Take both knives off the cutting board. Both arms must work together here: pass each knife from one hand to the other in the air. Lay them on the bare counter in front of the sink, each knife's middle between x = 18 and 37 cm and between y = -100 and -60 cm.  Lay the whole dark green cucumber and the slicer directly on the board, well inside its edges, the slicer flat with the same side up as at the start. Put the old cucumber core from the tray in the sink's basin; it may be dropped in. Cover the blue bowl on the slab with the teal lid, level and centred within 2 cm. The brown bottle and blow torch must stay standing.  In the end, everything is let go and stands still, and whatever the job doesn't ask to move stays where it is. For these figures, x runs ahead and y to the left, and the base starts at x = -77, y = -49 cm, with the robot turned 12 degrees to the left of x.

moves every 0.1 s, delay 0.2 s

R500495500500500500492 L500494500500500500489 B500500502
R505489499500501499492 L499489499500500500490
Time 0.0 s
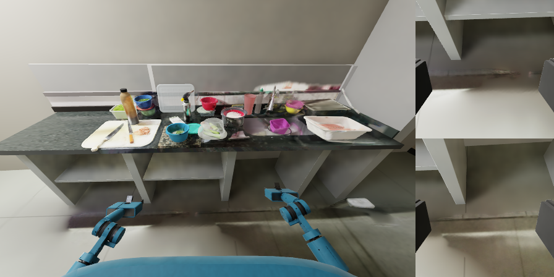C535 R603694387501567574600499499072e610655256 L393705372498566575600502502072e391658240 E500536

R505487499e522495504 L499487499
R505488499e529493505 L499488499
R508488499 L499488500
R507487499 L499487500
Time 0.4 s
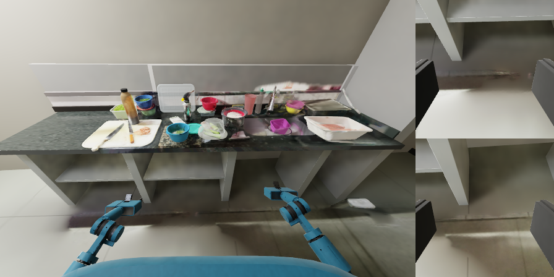C535 R601690386501567574600500499065e614654257 L393700372497566575600501502063e391658240 E500536

R506486499e520494506 L500487500
R505487499e524492506 L500488499
R507488499 L499488499
R506487499 L499487500
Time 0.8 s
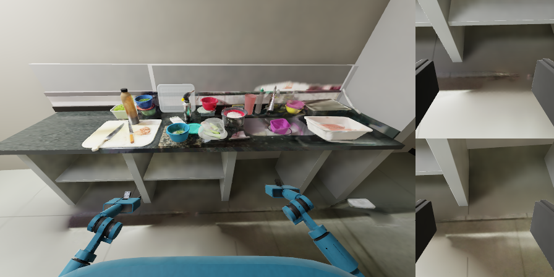C535 R602685386501567574600500499065e620652259 L393694372497566575600501502063e390658241 E500536

R506487499 L500487500
R506487499e515494506 L499487500
R505487499e516493507 L499487500
R506486500 L499487500
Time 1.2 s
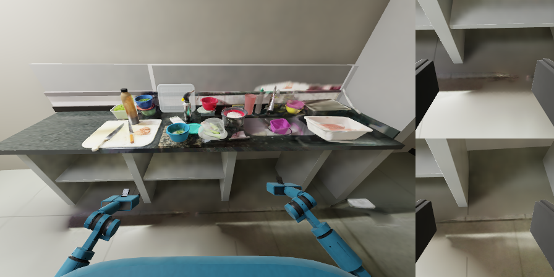C535 R602679386501567574600500499065e623651261 L393688372497566575600501502063e389658242 E500536

R505486500 L500488499
R506487499 L500488499
R505488499 L500488500
R505487500e510494507 L499488500
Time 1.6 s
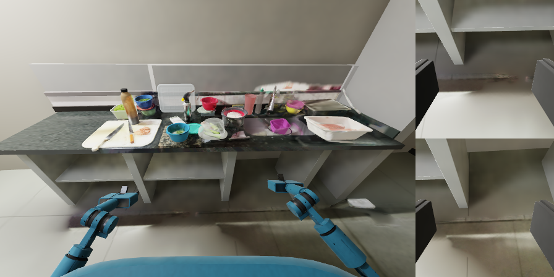C535 R602674386501567574600500499065e627649264 L393683372497566575600501502063e388658244 E500536

R505487500e512493507 L499487500
R507487499 L500487500
R506486499 L500487500
R505486500 L500487499
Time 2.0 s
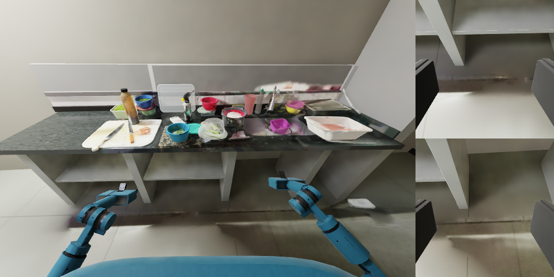C535 R602668386501567574600500499065e629647267 L393677372497566575600501503063e388657247 E500536

R505487500 L500487500
R505488499 L499488500
R505487499 L499488500
R505486499 L500486499
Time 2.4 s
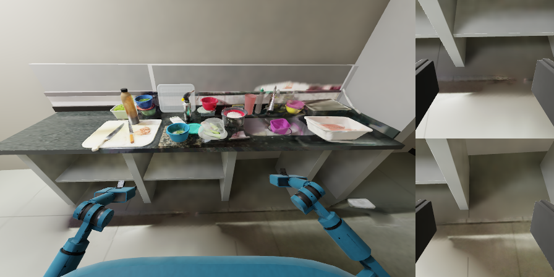C535 R602663386501567574600500499065e630646269 L393671372497566575600501503063e388656249 E500536

R505485499 L500486499
R505485499e507482501 L500486500
R505486499e507482500 L500486500
R506486499 L499486499
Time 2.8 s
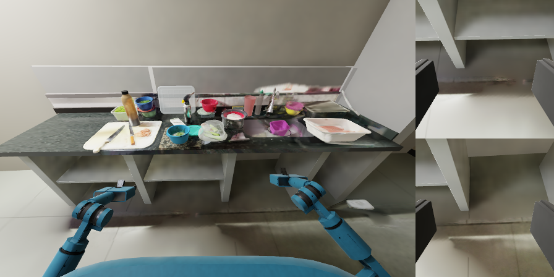C536 R602663385501567574600500499065e629646268 L393670372498566575600501502063e386657249 E500536

R505485499 L499486499
R505486499 L500487499
R505486499 L500487499
R506486499 L500486500
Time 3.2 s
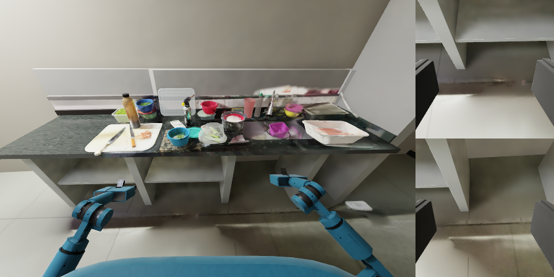C535 R600660386500567574600499500065e631643270 L392667370497566575600501504063e387654247 E500536

R506486499 L500486500
R505485499 L499486499
R505485499 L499486499
R505485499 L500486499
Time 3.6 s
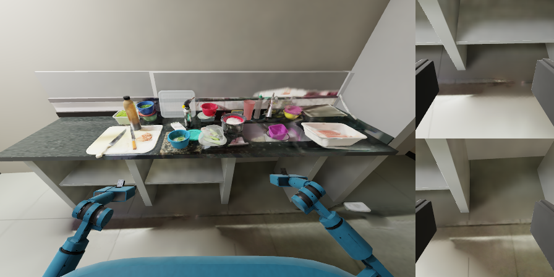C536 R601663387500567574600499500065e632645270 L393670371497566575600501504063e388657248 E500536

R505486498 L500486499
R505486498 L500487499
R505492499 L500493499
R505497500 Le494496501
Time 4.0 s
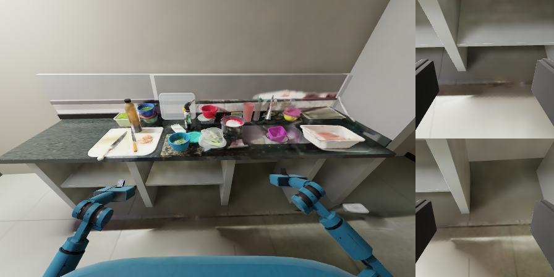C536 R601663385501567574600499500065e631645268 L392669371497566575600501503063e387656248 E500536

R505499499 Le494498501
R505499499 Le494498501
R505499499 Le495499501
R505499499 Le495499501
R504499499 Le495499501
R502500499 Le495499501
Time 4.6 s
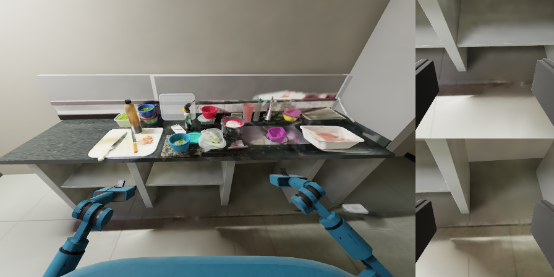C536 R602663385501567574600499500065e631645268 L392670370497566575600501503063e387657248 E500536

Le495499501
Le495499501
Le495499501
B505500500
B510501500
B515501500
B518501501
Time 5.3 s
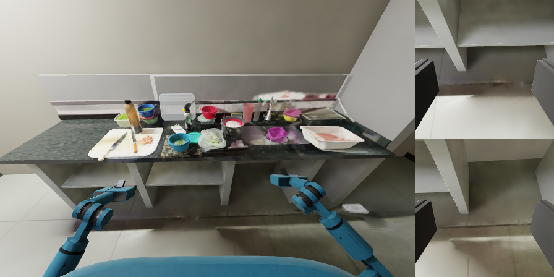C536 R602663385501567574600499499065e631645269 L392670371497566575600501502063e387657248 E500536

B519501501
B519501501
B519501501
B519502501
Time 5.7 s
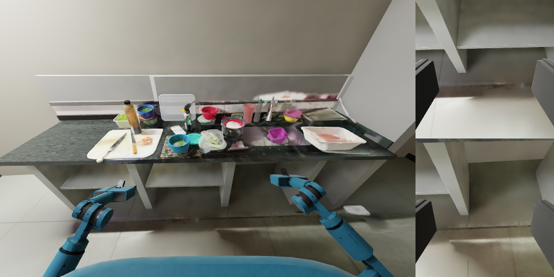C535 R601662387501567574600499499065e631644270 L391669372497566575600501503063e386655249 E500536

B519502501
B519502500
B519502501
B519501501
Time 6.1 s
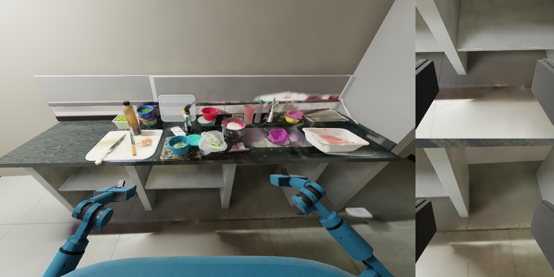C536 R602666385501567574600499500065e632648268 L393673369497566575600501503063e388659246 E500536

B519501501
B519501501
B520501500
B520502500
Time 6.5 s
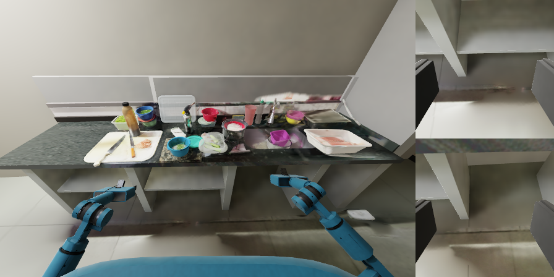C535 R602665384501567574600499499065e631647267 L392672370497566575600501502063e387658247 E500536

B520502501
B519502501
B519502501
B519501501
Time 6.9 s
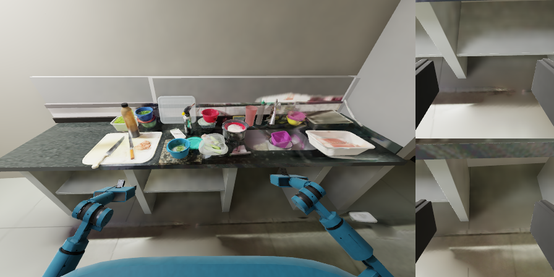C535 R604661389501567574600499499065e633643271 L394668374497566575600501503063e389655251 E500536

B519501501
B519501500
B519502500
B519502501
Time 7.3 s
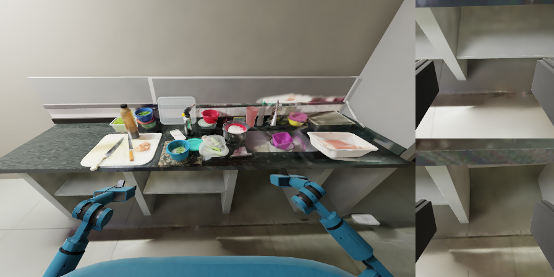C536 R607667383501567574600499500065e637649265 L397674367497566575600501503063e392660244 E500536

B519502501
B519502501
B519501501
B519501501
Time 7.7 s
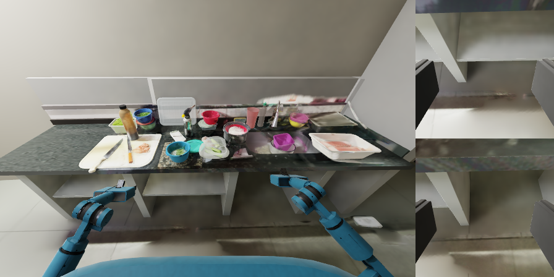C535 R602661386502567574600499498065e630643269 L392668374498566575600501501063e386654251 E500536

B520501500
B520502501
B520502501
B519502500
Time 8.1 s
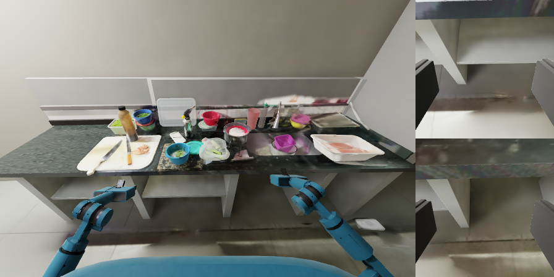C535 R604661385501567574600499500065e635643268 L395668368497566575600501503063e390654245 E500536

B519501501
B519501501
B519501501
B519502501
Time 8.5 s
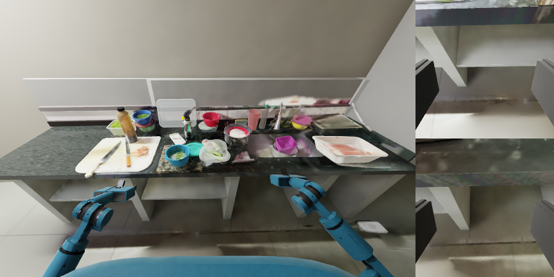C535 R605662390500567574600499500065e635644273 L395669373497566575600501503063e391655250 E500536

B519502501
B519502501
B519501500
B519501500
